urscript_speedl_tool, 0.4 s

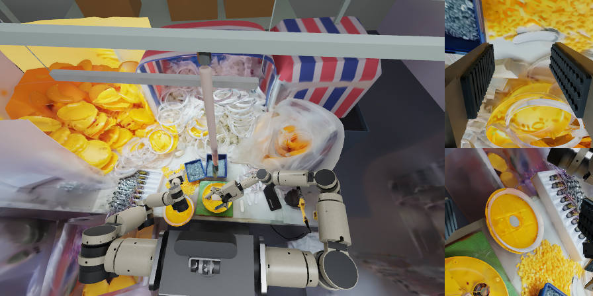R -67 978 217, -80 52 -30, -59 -59 55, 76. L -282 1107 438, -18 79 59, -92 7 -38, 40. Camera 1219, 0 88 48, 100 0 0

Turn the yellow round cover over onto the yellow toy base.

speedl(in_tool([0.000, 0.000, 0.000, 0.00, 0.00, 0.00]), a=5) # right
rq_move(0) # right
speedl(in_tool([0.018, 0.158, -0.042, -0.57, -0.68, 0.19]), a=5) # left
rq_move(119) # left
